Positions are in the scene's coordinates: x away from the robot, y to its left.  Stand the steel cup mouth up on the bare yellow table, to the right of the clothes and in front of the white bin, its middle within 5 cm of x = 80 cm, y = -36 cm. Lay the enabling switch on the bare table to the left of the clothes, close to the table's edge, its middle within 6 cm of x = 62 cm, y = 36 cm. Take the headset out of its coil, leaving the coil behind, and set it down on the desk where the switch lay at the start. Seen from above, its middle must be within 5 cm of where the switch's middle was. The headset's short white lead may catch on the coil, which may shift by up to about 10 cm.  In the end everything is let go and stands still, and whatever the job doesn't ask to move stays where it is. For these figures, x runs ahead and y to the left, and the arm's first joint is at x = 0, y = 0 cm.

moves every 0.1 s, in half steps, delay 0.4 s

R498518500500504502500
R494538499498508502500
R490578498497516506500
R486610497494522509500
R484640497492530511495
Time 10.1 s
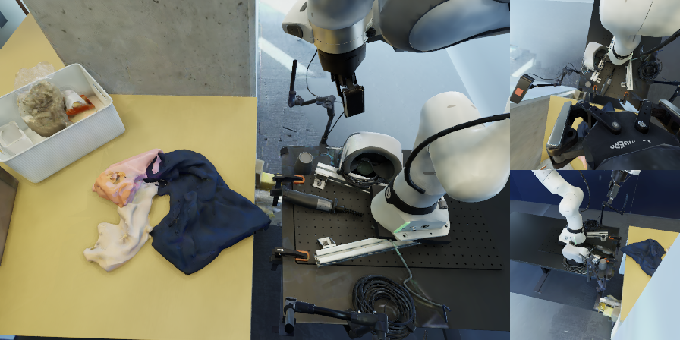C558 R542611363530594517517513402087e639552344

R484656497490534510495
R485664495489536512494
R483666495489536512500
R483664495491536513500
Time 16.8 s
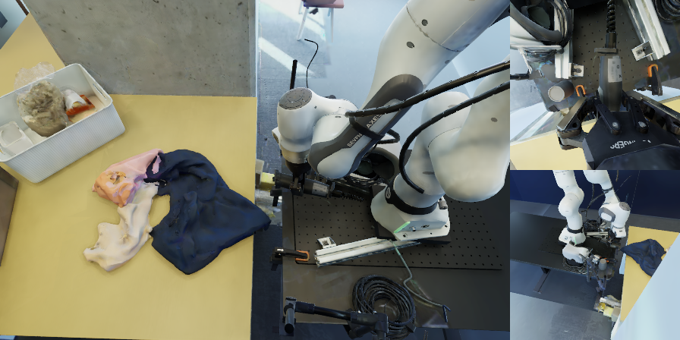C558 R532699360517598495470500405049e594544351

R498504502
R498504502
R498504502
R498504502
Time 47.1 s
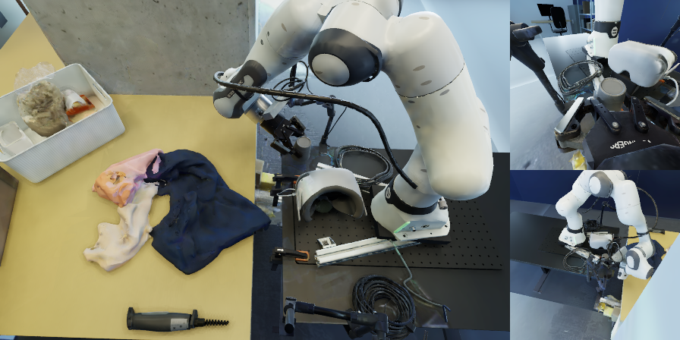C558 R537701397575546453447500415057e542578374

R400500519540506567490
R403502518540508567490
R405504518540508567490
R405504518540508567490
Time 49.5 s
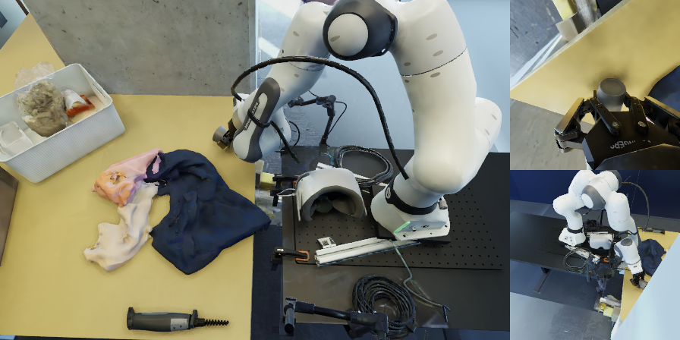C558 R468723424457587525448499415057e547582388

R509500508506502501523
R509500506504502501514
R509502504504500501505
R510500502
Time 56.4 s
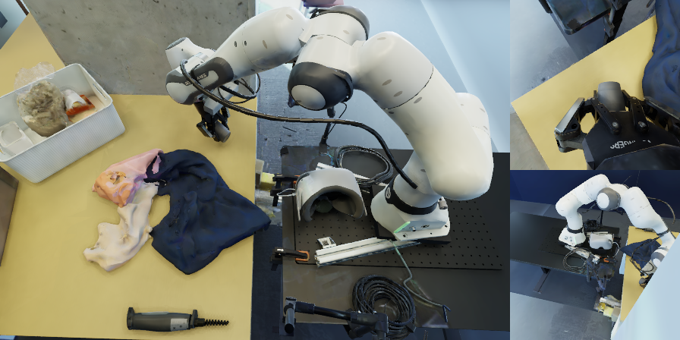C558 R468715423533592480446500416056e533595376

R524490490
R522502492
R515510495
R506512499
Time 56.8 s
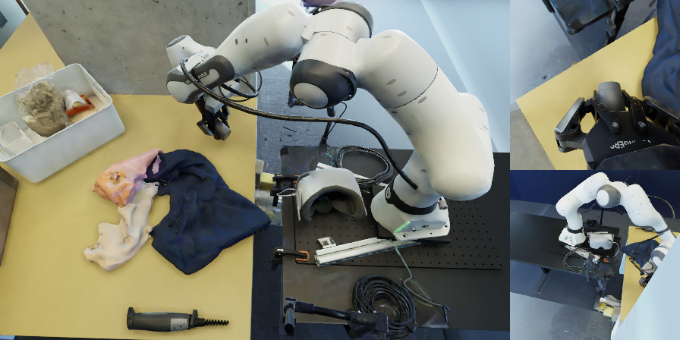C558 R468711423531593482448501415056e533592374

R498508502
R493504503
R491502502
R491502502
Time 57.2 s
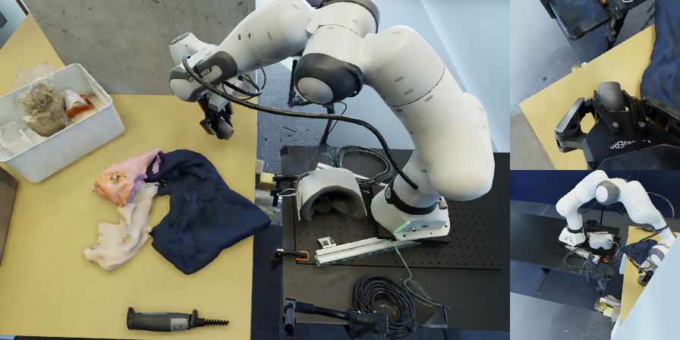C558 R471711422532593481448500415056e535589374

R491502502
R493502503
R493504503
R495504503
R498506502
R498506502
R500504500
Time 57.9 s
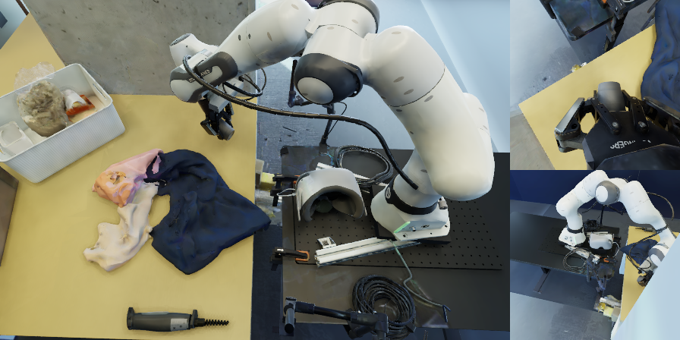C558 R471711422532593481448500415056e534589374

hold
hold
hold
R502496498
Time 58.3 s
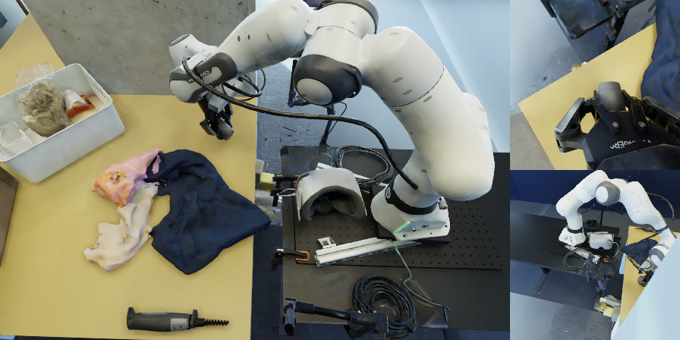C558 R470712422532593481448501415056e534590374

R502496498
R502498498
R503498496
R501498496
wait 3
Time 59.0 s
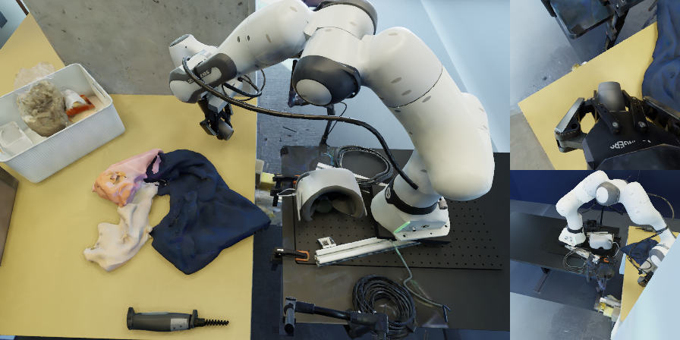C558 R471712423532593481448501415056e534590374

R485498505504500509490
R471498513507500516490
R442498527517500530490
R421498538524498543490
R404496544530498553490
R399492546533496559490
R399490546535494562490
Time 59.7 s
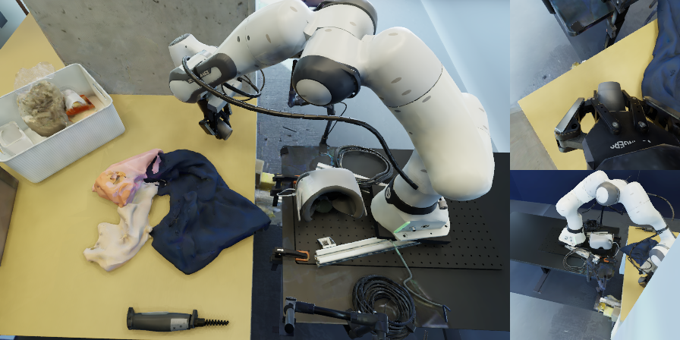C558 R467712425527595484448501415056e534590374

R401488546535492562490
R403488548537492560490
R403488550537492560490
R399490556539494561490
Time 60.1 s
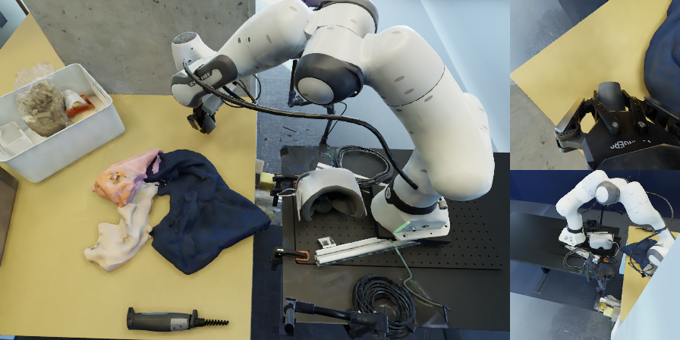C558 R449713433499600500447500415056e534589373

R396498561539494561490
R396502565541494561490
R389504568541494561490
R397514568538496554490
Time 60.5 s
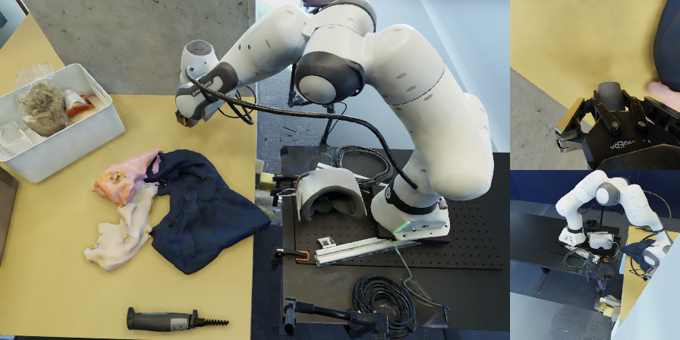C558 R432710440468593517449498414056e534592375

R406524565535496550490
R433544550528496534490
R456562536520498522490
R475558524516498511490
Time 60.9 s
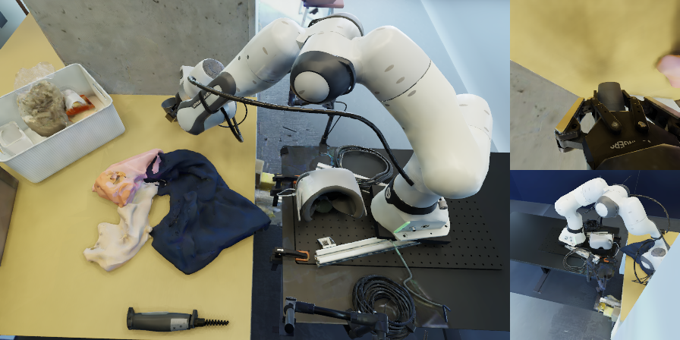C558 R417709447442576530450497413056e533603383

R479546512515498507490
R481532504513496505490
R484524501513494505490
R486514497514494503490
